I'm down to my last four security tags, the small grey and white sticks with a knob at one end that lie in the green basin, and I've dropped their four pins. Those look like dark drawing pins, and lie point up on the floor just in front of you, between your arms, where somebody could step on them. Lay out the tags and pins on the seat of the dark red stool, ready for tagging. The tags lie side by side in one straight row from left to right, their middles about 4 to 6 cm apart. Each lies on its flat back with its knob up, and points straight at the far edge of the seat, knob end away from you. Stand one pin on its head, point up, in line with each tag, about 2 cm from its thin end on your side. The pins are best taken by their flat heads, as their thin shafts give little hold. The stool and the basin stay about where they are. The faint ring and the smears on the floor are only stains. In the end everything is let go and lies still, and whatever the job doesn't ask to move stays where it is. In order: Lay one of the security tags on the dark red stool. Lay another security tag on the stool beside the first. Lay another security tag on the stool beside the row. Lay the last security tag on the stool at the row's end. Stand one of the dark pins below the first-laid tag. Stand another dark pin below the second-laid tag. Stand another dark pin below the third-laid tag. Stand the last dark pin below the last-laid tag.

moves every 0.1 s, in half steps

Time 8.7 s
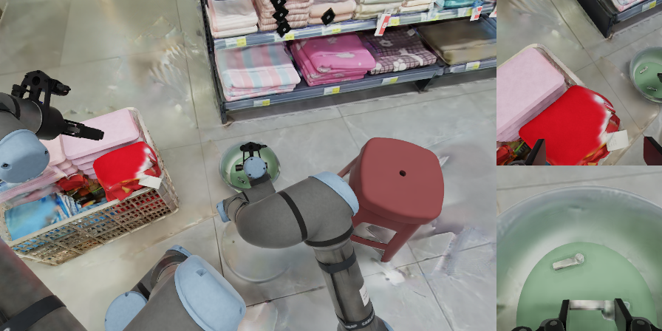C561 R504770401496587549600499510044 L396645356514588546596499472087

R578342465488488484490
R571382469491490486490
R586392462487488480490
R596396455484486477490
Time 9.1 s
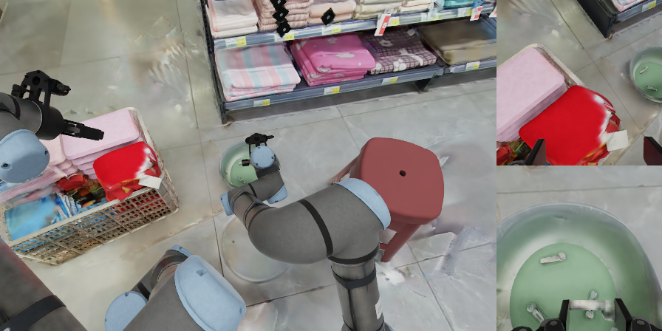C561 R513755397499589545599494515044 L396645356514588546596499472087

R610390450484484473490
R623382445481482470490
R596406455486484476490
R600404454484484475490
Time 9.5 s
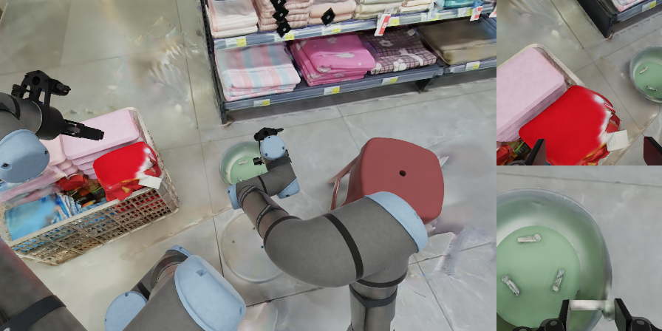C561 R526742392506592539596484522044 L396645356514588546596499472087

R602402452484484475490
R613392447481482472490
R622382443481480470490
R596406455484484477490
